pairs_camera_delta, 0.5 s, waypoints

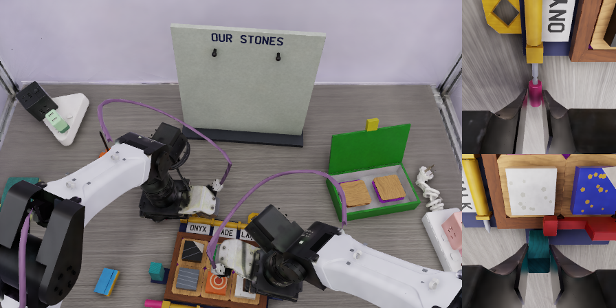R 89 257 816, -29 47 83, 14 -84 52, 22. L -152 132 915, 17 56 81, -13 83 -54, 14. Camera 861, 1 -54 -84

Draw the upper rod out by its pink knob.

R: position x=+0 y=+0 z=+0 grip=-22 | L: position x=-41 y=-6 z=+1 rotation rx=+1.1 ry=-1.5 rz=+1.3 grip=-14
